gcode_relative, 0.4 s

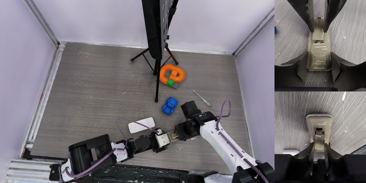R 211 -191 46, 0 0 -100, -94 -34 0, 22. L 190 -138 18, 35 -89 -28, -93 -36 0, 49. Camera 61 6 892, 40 2 -92, 7 -100 1

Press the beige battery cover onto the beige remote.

T1 G91 G1 X-0.7 Y-0.1 Z-0.5 A0.0 B0.0 C0.0 S9.8
T2 G91 G1 X0.2 Y0.2 Z0.4 A0.0 B0.0 C0.0 S7.3
